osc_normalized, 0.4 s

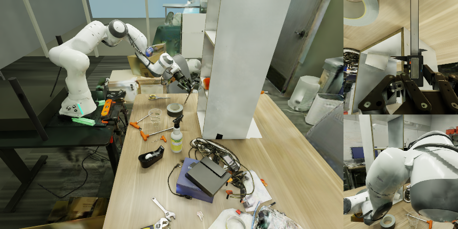R 706 280 165, 61 -52 -60, 65 76 0, 30. Camera 579 -1000 872, -1 80 -59, 100 1 0

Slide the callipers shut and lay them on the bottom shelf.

[0.057, -0.005, -0.002, -0.034, -0.024, 0.081, 1.00]
